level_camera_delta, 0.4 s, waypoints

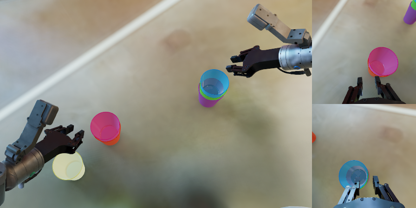R 201 720 403, -65 71 26, 47 11 87, 26. L -205 766 233, 42 66 62, 88 -12 -47, 26. Camera 905, 0 93 37, 100 0 0

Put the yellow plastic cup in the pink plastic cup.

R526474492500499501501 L465510460497496502501
